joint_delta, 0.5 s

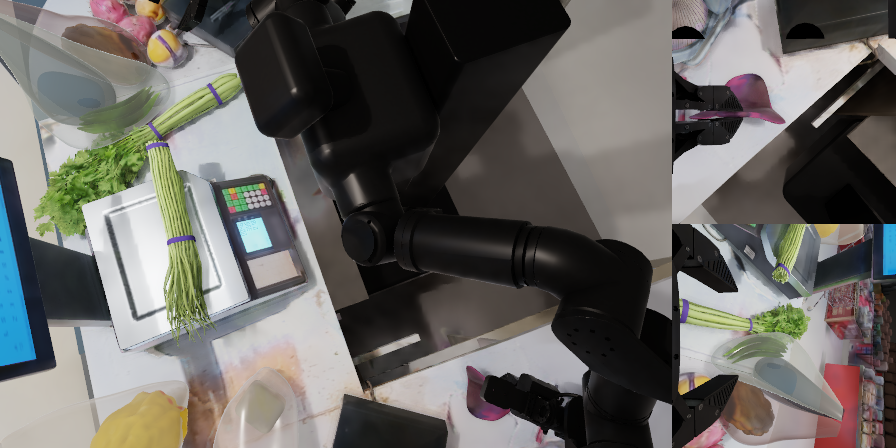R joints 25 -21 -75 -153 0 74 97, 266 -444 261, 74 34 -58, 40 -92 -3, 108. L joints 133 27 56 -99 17 -30 -31, -185 600 101, 0 0 -100, -69 -73 0, 9. Camera 118 331 1054, -8 -22 -97, -94 34 0

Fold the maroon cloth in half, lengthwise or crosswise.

L502508505507510501488491
